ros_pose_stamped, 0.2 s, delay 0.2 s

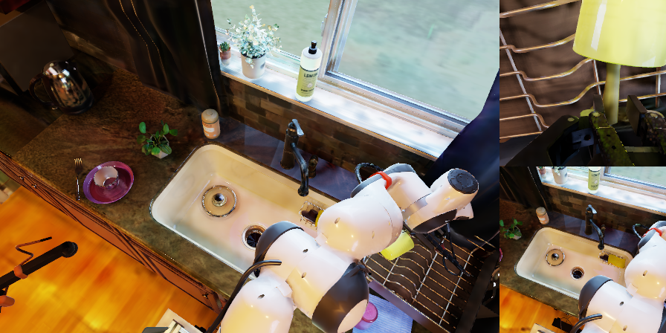R 702 -258 100, 13 -5 -99, 32 95 0, 29. Camera 78 -28 1074, 46 29 -84, 54 -84 0
pose: {position: {x: 0.7023, y: -0.2575, z: 0.1003}, orientation: {x: 0.160, y: 0.985, z: -0.014, w: 0.070}}
gripper: {position: 0.0294}

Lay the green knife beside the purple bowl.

pose: {position: {x: 0.7140, y: -0.2585, z: 0.0631}, orientation: {x: 0.152, y: 0.985, z: -0.014, w: 0.083}}
